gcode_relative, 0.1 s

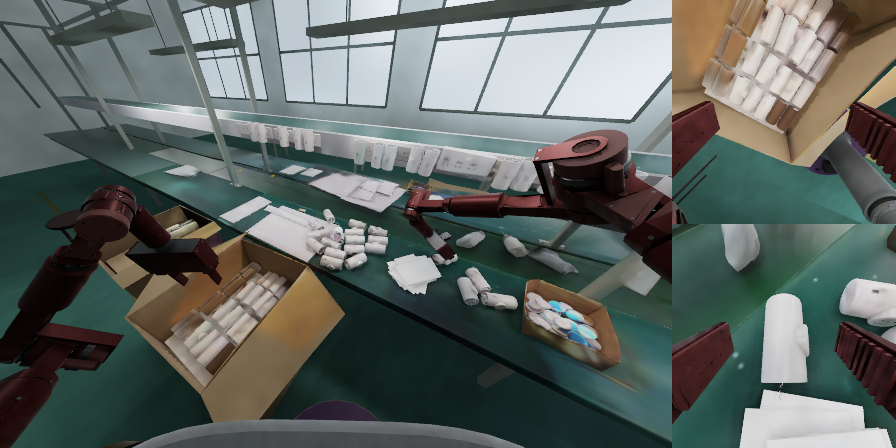R 664 -448 77, 16 -69 -71, -97 -23 1, 71. L 429 404 181, 12 -2 -99, 3 -100 3, 92. Base. Camera 95 -1 648, 79 1 -61, 2 -100 0

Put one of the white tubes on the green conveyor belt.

T1 G91 G1 X0.9 Y-4.0 Z-11.5 A0.0 B0.0 C0.0 S70.0
